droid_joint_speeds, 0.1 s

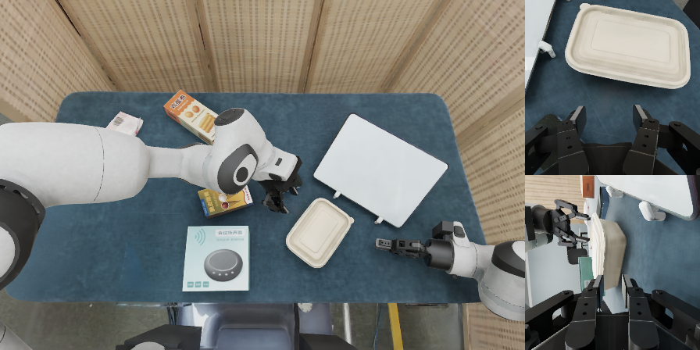R joints 66 -65 -123 -133 0 117 -83, 349 -355 59, 16 95 -26, -4 -26 -96, 22. L joints 29 45 -56 -122 6 144 43, 457 -91 70, -28 -47 -84, -91 41 7, 53. Camera 225 -23 839, 37 1 -93, 6 -100 1

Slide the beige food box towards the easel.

[0.00, 0.00, 0.00, 0.00, 0.00, 0.00, 0.00, 0.74, 0.09, 0.25, -0.08, 0.10, 0.01, -0.21, 0.39, 0.37]
